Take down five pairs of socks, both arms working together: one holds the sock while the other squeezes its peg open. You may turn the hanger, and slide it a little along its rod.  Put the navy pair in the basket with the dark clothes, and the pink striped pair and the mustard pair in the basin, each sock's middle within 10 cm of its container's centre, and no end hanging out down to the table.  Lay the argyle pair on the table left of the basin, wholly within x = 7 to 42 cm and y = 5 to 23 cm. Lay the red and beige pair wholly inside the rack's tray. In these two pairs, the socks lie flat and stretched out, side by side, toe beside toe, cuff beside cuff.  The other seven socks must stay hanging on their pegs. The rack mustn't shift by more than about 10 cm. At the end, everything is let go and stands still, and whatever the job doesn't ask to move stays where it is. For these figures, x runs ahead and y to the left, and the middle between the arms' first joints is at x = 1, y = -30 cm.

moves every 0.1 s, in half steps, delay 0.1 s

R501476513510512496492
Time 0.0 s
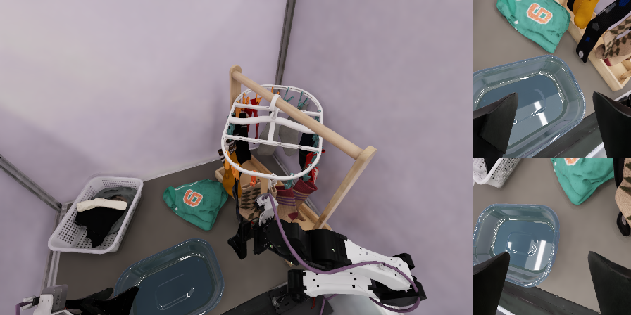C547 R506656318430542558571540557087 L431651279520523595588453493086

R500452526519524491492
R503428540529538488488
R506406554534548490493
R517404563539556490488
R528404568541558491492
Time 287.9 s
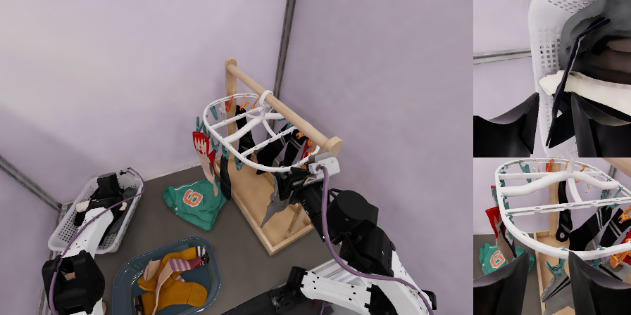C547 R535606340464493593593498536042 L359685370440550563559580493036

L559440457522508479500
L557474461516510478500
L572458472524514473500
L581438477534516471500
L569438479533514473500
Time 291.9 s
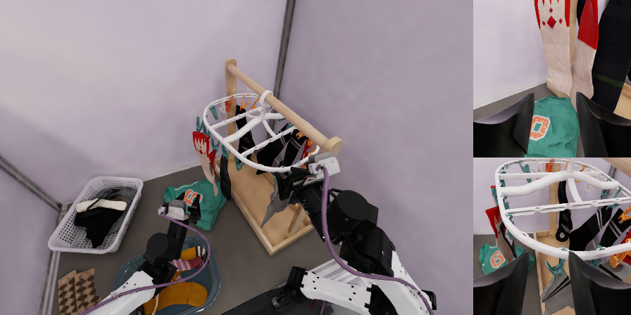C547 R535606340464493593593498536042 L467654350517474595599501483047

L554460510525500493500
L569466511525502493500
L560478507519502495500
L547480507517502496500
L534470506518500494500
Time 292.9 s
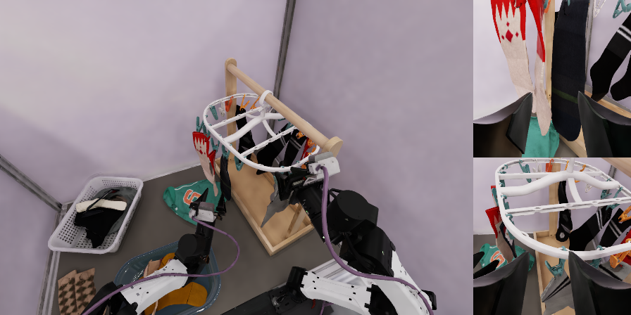C547 R535606340464493593593498536042 L485653355517460590598500482051

L519482501509502499500
L522482500509502499500
L522482500507502499500
L515482500507502499500
L509484499
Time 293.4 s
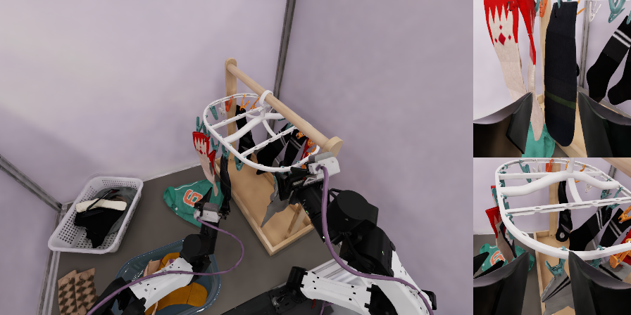C547 R535606340464493593593498536042 L489653355517457589598500481051

L504484500
L504482500
L504484500
L504486500
L504494500
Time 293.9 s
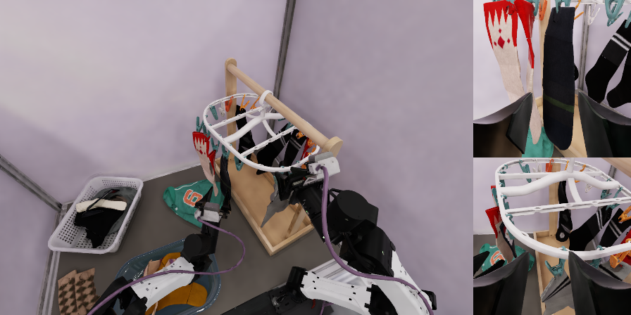C547 R535606340464493593593498536042 L489651355516456588598499481051

L503498499
L503498499
hold
L503500499
L503500499
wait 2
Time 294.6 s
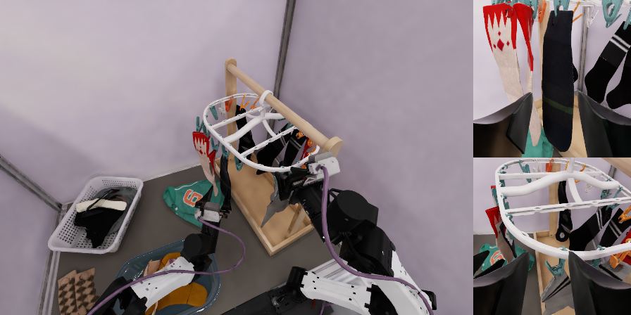C547 R535606340464493593593498536042 L489651355517455588598500481051

hold
L510522517
L520546534
L519544532
L517546542
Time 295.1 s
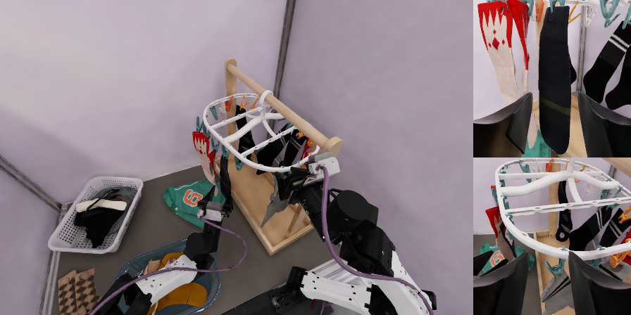C547 R535606340464493593593498536042 L491654358518455588598500480051

L510530548
L511506563
L507506572
L499508582
L498510584
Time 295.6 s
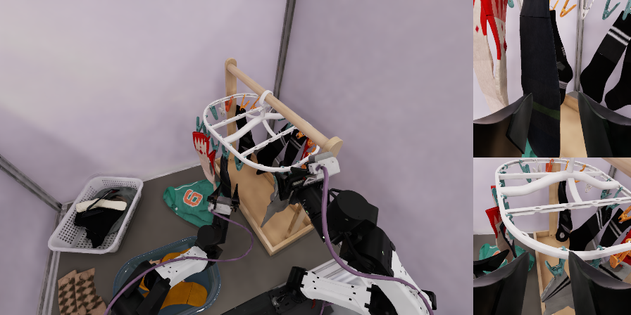C547 R535606340464493593593498536042 L497658368518453586598500480051

L498516562493500501500
L497524538490500502500
L496526520490500502500
L495520513493500501500
L495516513493500501460
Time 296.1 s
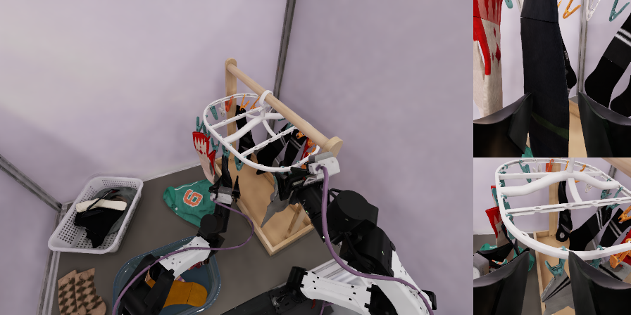C547 R535606340464493593593498536042 L497658374518453586598501480051

L493516512494500500460
L493514512494500500460
L492510510496498500486
L495506507498498499493
L496504505500498500494
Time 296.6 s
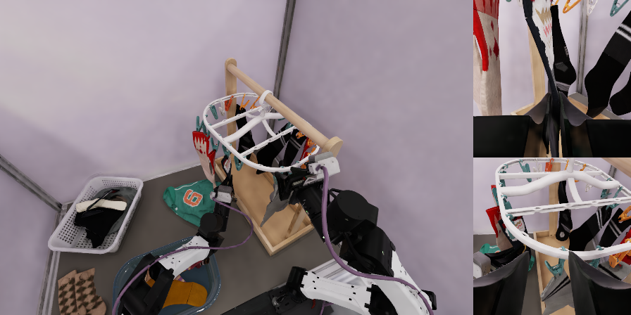C547 R535606340464493593593498536042 L497659376518455588598501480007

L497504501500500500494
hold
hold
L503496477500514500494
L510496454500528500494
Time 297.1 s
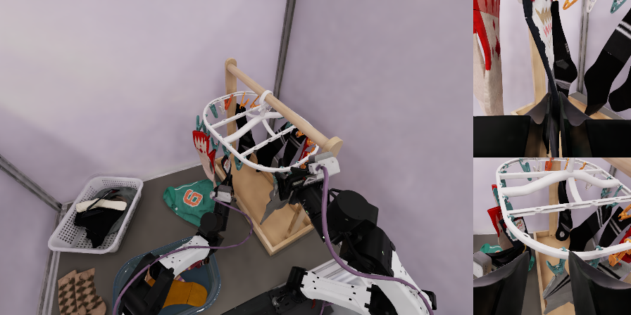C547 R535606340464493593593498536042 L497660376519455588598501479007

L525496441500542500494
L537478433501550498494
R475514498510510506500 L548458438507554494494
R450528496518520514500 L557452437508556492494
R451528497517524516500 L547454448509546493494
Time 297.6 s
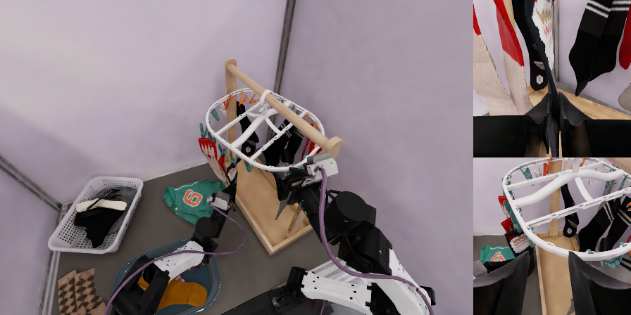C547 R531608340461491592592498539042 L502665369539460583591501458007

R476512510520544526500 L552464448507548494494
R496492516521554537500 L554470449506550496494
R492494508518542534500 L545470454506542496494
R470508505518534529500 L532470464506530496494
R463518506520530526500 L520470472506518496494
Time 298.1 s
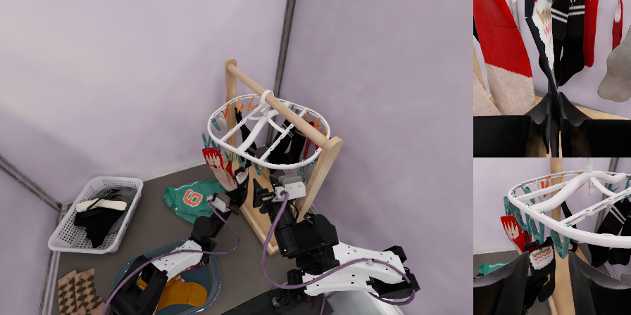C547 R521614340476478594597501525042 L510664364557458571577499437007

R467520506518526525500 L514468478508512497494
R485510505515520521500 L508468482508508497494
R502500512513516521508 L504468484508506497494
R518490518510512517508 L504468486506504496494
R520488524508510516506 L501468487506502496494
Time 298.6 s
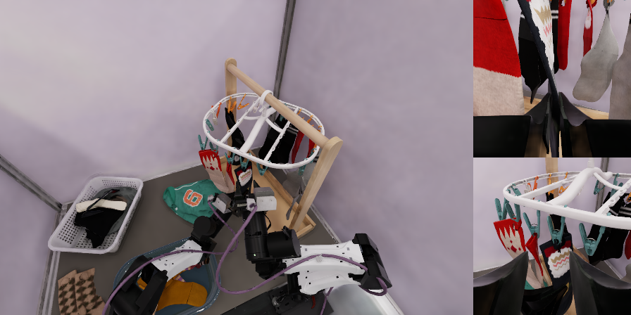C547 R511619341489469595599507513046 L513664362562459567573499432007

R504494526508508506500 L499470491506500496494
R491498522508506501500 L498470490506500496494
R483500521510504498500 L497472492506498496494
R481498520510502498500 L496474494506498496494
R480498522512502496500 L497484497
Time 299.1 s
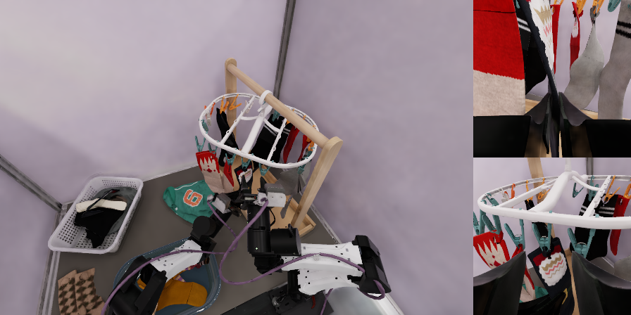C547 R515619344499468595598517506049 L513662361562457566573499431007

R482494516510500496500 L498492499
R483492510510498496500
R485490505509496495500
R485490505509496493500
R485492505509496493500
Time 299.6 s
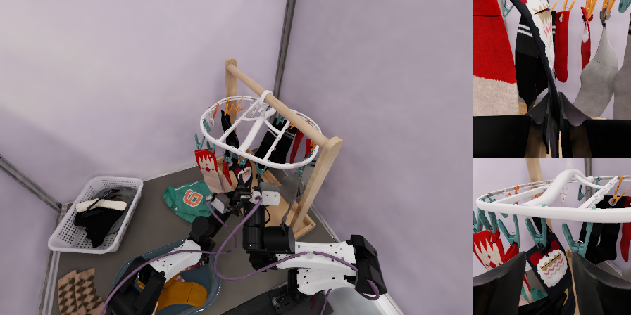C547 R514620346501467594599517504049 L512660361561455565573499431007

R485492505509496493500
R486494503508496492500
R487498501503498493500
R488502502501498492500
R495504502
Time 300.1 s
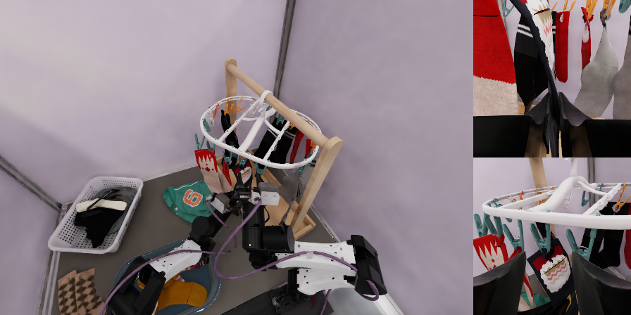C547 R512619347499463593599515507049 L512660361561455565573499432007

hold
hold
R507500499
R507498499
R507498499
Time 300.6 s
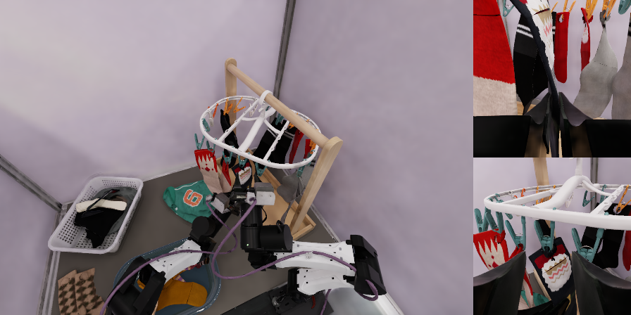C547 R511619347498463593599512507049 L512659361561455566573499432007

R507498499
R504500500
hold
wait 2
R493502506499506502500 L500502500499510502494
R486504514499510502500 L503502499499520502494
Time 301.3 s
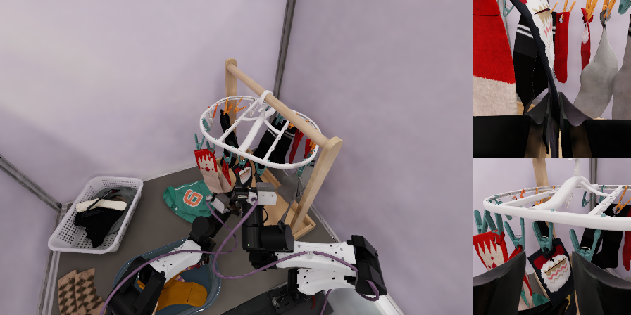C547 R512619347498463593599513507049 L512659361561455566573499432007

R479504519498512499500 L503502499499528502494
R479498524497514501500 L503504499497534501494
R491490533498514504500 L498512504496526500494
R505480541500516511500 L498522504495518502494
R513480547500512511500 L504532502492512503494
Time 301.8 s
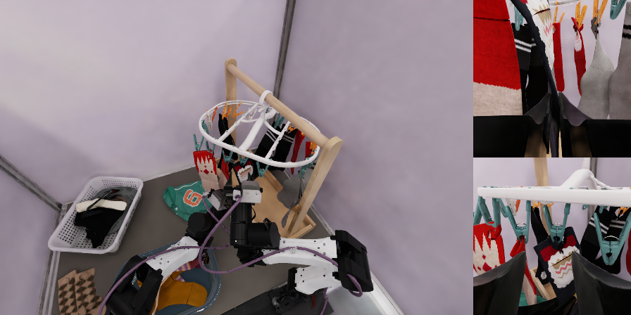C547 R507622351502464593600508501049 L512655360567453557565501424007

R505482545500506511500 L506534502492510503494
R499484539500500506500 L503534503492508503494
R494482526501498507500 L502534505492506503494
R492476520504496506500 L501532507492504503494
R495472517506496507500 L497526507495502502494
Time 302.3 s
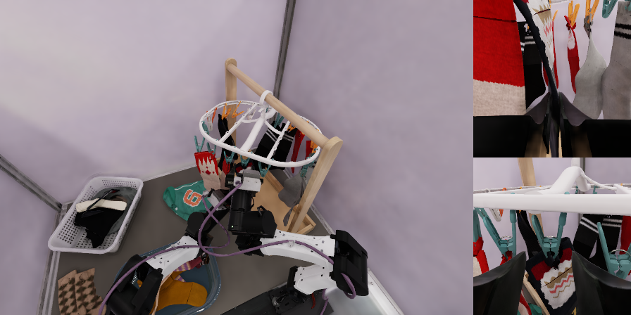C547 R509623359509466594599510494049 L514657359570454555562500421007

R497470518506496507500 L495516507
R499472519506496507500 L496508505
R497470518506496507500
R498470516506496507500
R498468510506496507500
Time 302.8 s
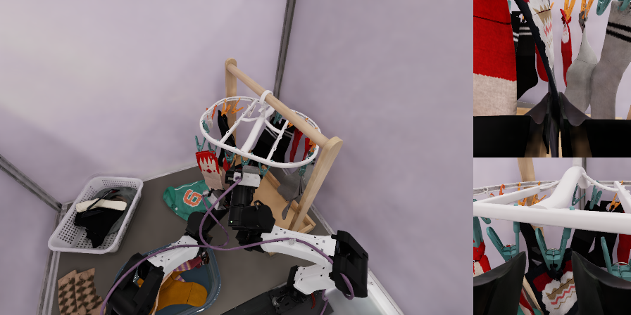C547 R509623363509466594599510494049 L513659360571455555561499421007

R497470503506496507500
R497470501506496507500
R500470500505496509500
R500470500505496509500
R503472499505498509500
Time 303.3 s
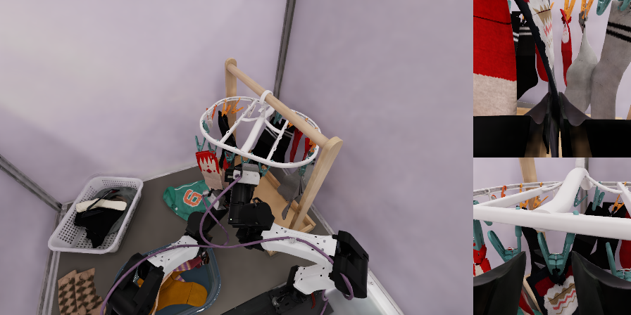C547 R508622364508465593599511496049 L513659360571455555561499421007

R503482499
R503492499
hold
hold
hold
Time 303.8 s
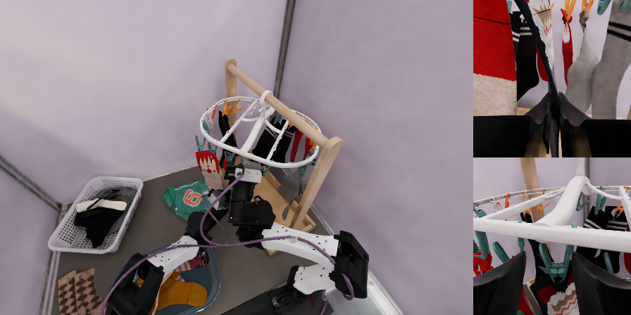C547 R509620363508464593599513497049 L513659360571455555561499421007

hold
R509492495
R514484493
R512486492
R509490495
R501500498498500495463
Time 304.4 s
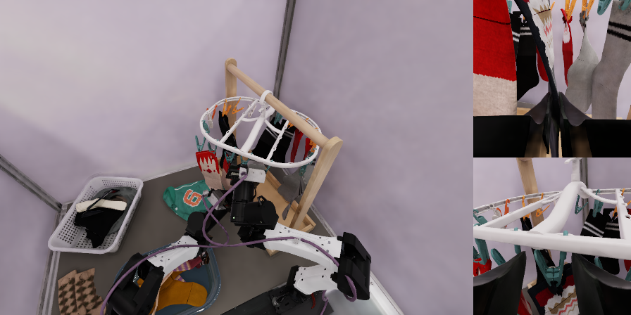C547 R511617362509463592599516497049 L513659360571455555561499421007

R496508500497500492463
R494508500497500492473
R493508501497500492495
R493508501497500492500
R495508502497500492500
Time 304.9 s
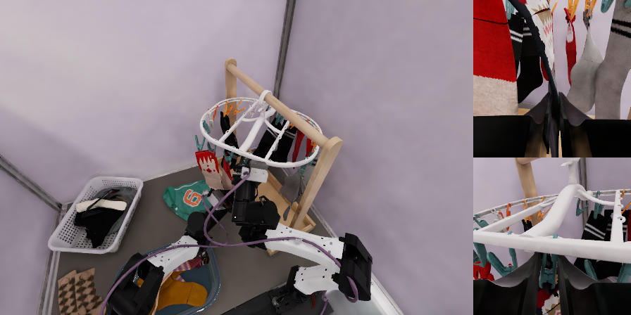C547 R511617362509463592599516497016 L513659360570455555561499421007

R494508500496500494506
R496508500496500494500
R496506500
R497506501
R497504501
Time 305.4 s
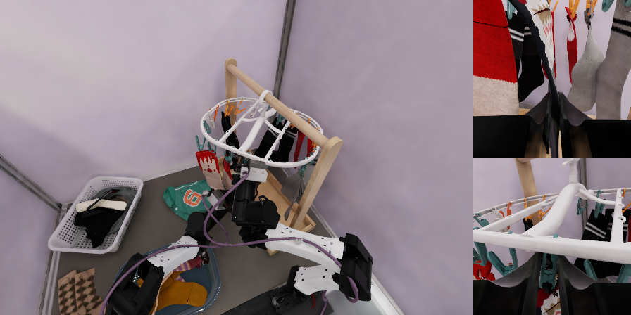C547 R511617363509464593599515496016 L513659360570455555561499421007

R497504501
hold
hold
hold
hold
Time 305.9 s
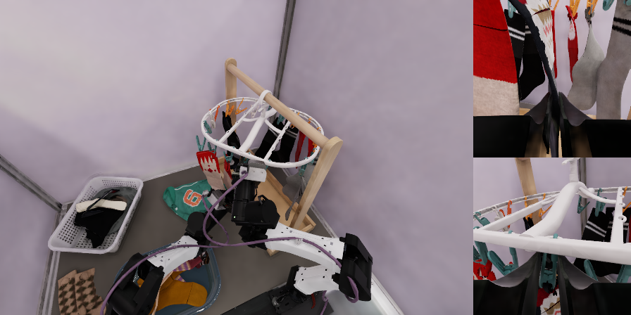C547 R511617363509464593599514496016 L513659360570455555561499421007

hold
R497496497 L498506499
R496490494 L498512499
R495484491 L497518497
R494480489 L497516497
R493482491 L472506478
R494488493 L450490460
R493494495 L429474442506500496494
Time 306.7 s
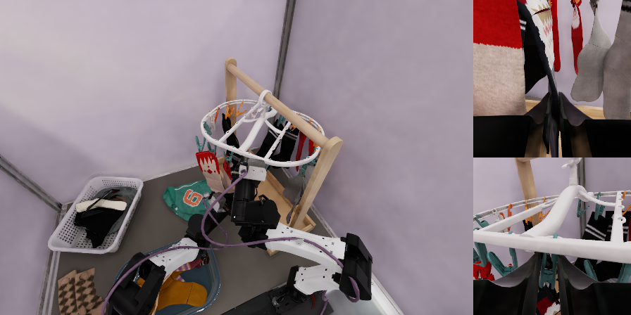C547 R511615361509465593599513495016 L511670358572462558562496421007

R493496497 L434430451515500491494
R493496497 L426388454522498488494
R493496497 L421384456522496488494
R493496497 L413410455516494492494
R497498497504496502500 L403420473511486494494
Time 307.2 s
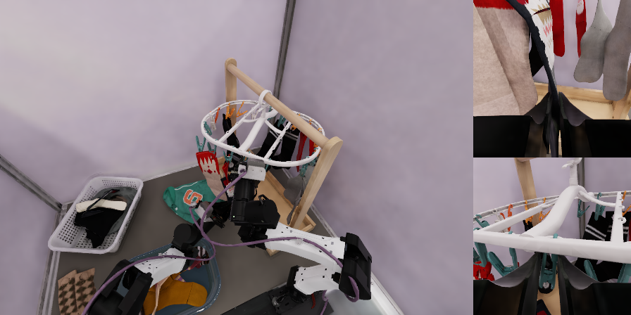C547 R511615361510465593599513495016 L498668351571464561564496423007

R502500496502494501500 L401424487510482496494
R503504497502492501500 L399428499507478499494
R503504497502492501500 L426440502504482500494
R503504497502492501526 L425448508501478503494
R501506498504494500526 L422458511498476504494
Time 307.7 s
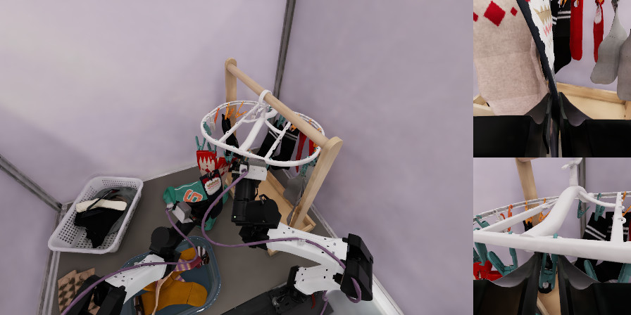C547 R511615361508465593599512496021 L483661351565464567571497430007

R502508501504496502521 L404464517495470507494
R509508499 L415462517498472504494
R508508501501498507500 L414460519498472506494
R506506500501500507500 L415464517497472507494
R504500500501500507500 L402466518494468508494
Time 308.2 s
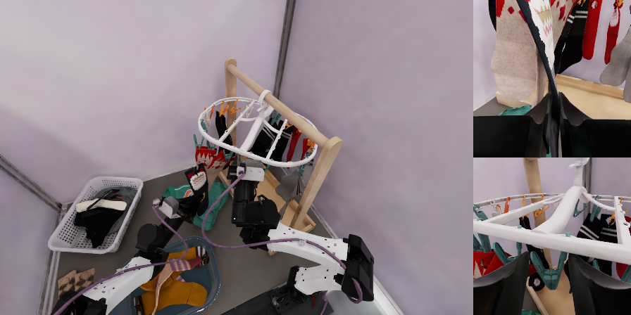C547 R509616361504464593599510499042 L469659354556470577580497441007

R504498502501502507500 L415464512498472506494
R504500484501502507500 L415462512498472506494
R503502467501502507500 L414466514497472507494
R502504453 L402464518494470508494
R508512464497506503500 L418456514500474506494
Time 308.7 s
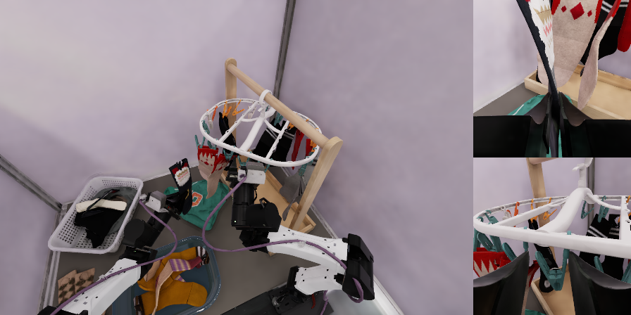C547 R507614357502462592599513503042 L453659358544479587589498455007

R514520471496506500500 L419444512501474507494
R517526475496506500500 L419434512503474508494
R513530469496502498500 L404426517505470509494
R514522476 L417426511508474508494
R516526487499498502506 L417428511508474508494
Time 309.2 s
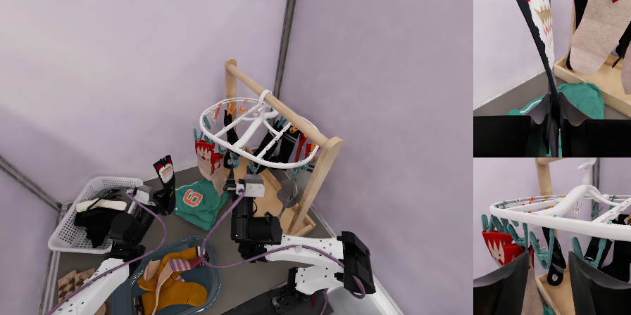C547 R506616351499460592599511506042 L439659361532487594595499468007

R517532496499492502506 L417432511505474509494
R512542496503484499500 L405428515504470510494
R507528499504486502500 L418426509508474508494
R495528502506480500505 L419428507505474509494
R488534508510478498505 L416432509502474510494
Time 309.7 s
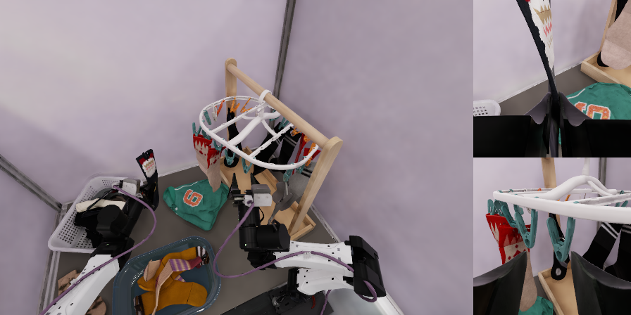C547 R509621348493459591599511513047 L425657364518492598598503482007

R487544510510472496500 L404428512502470510494
R491532507508476497500 L418430509507474509494
R487528505509474499505 L418442509502474510494
R484532506509472499505 L417454513500474511494
R484546508510470498500 L402454518497472512494
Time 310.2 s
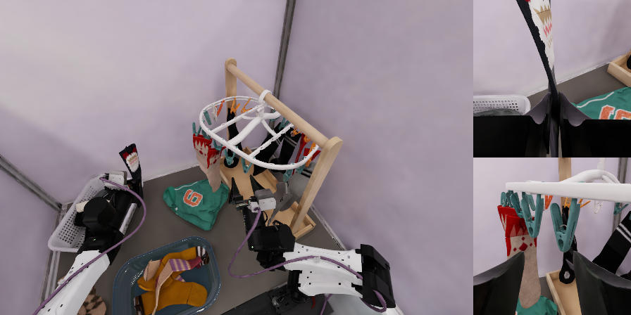C547 R508627349478454586596506528055 L410651366503497600600507497007

R489536506507476499500 L418458516500476511494
R488530504506472500506 L417470511495478511494
R488530502508470501506 L416476509493480512494
R492538503509468499500 L402472511492478514494
R493532501506476500500 L419470507497482512494
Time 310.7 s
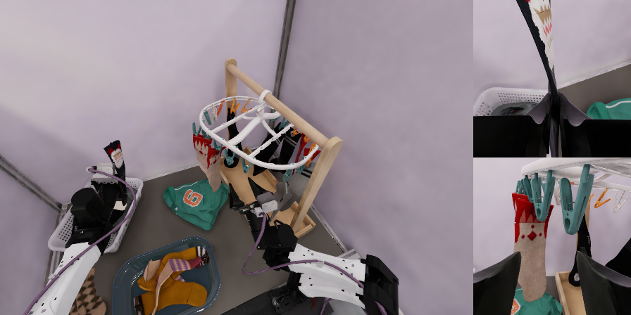C547 R506635351463450579590501543061 L394650369490503599599513510007

R489528500508474501505 L420476504495484513494
R490526498509472504505 L421482502492488514494
R497532503511470505500 L407480505489486515494
R500518500510476506500 L422476505494490515494
R501496492509482510500 L425480503492490514494
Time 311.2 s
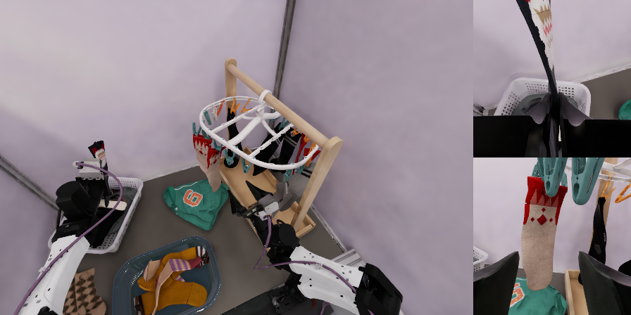C547 R505643352450450570583495556065 L377652370479511597596521519007

R502484490506490511500 L427482504491492516494
R509482495504496512500 L413480505489492517494
R513486501502502512500 L428478502492494514494
R516486502502504512500 L426482502492494514494
R517488505502506510500 L428484502489494515494
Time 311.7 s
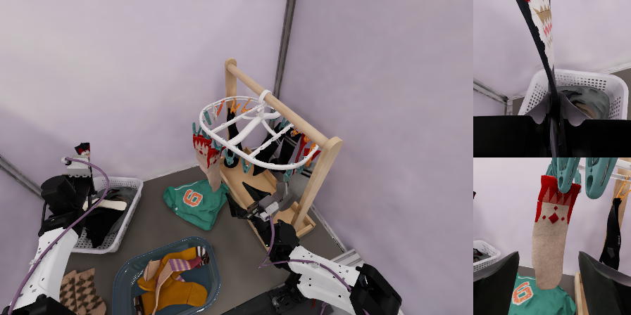C547 R503643350445448565578496562065 L363655370471519594593529523007

R515494506501506507500 L417482507489492517494
R510498506500504504500 L431480504492494514494
R507500505 L438496503486492518494
R505502504 L442510504480492522494
R501504503 L460530512472492530494
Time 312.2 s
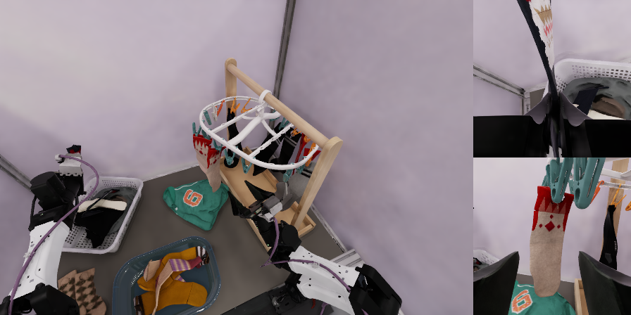C547 R505641351449444565579498561065 L351659371466527590590538522007

R499504502 L478550512466490534494
R499504502 L490534504475490529494
R499504502 L505532509475492529494
R497504501 L518530514476494531494
L514524514480494526494
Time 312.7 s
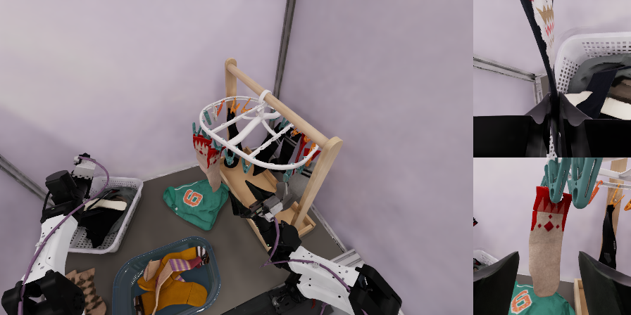C547 R505641351449444565580498561065 L348671372458539582582554517006

L514542514475494529494
L512554512471492529494
L507538509476492527494
L512544512476492527494
L512536512478494528494
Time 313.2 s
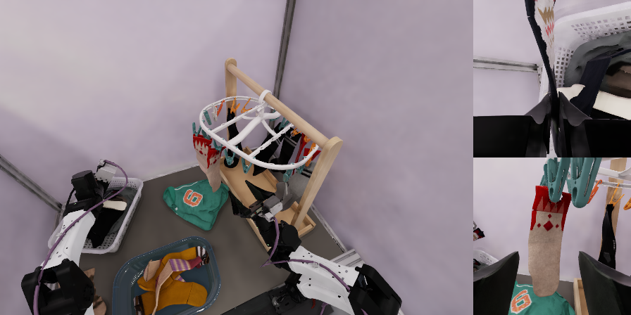C547 R505641351449444566580498560065 L352684374451548573574567506006

L509528510480492526494
L505512509487494521494
L502504510490494518494
L501494509493494517494
L502490512495494517494
